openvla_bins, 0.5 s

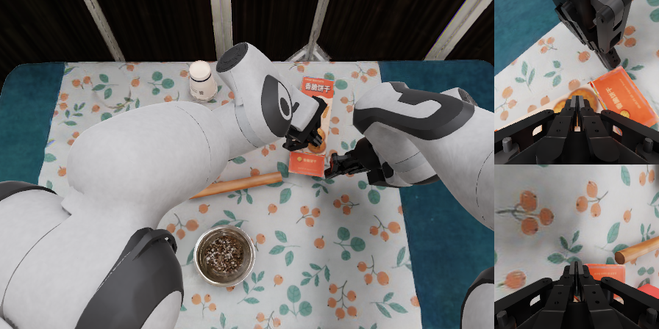R 201 19 840, -51 36 79, -86 -11 -50, 1. L 161 -59 845, 57 38 72, -55 84 -1, 1. Camera 844, 1 -36 -93

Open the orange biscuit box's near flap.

129 119 116 128 123 115 0 124 127 128 127 126 129 0
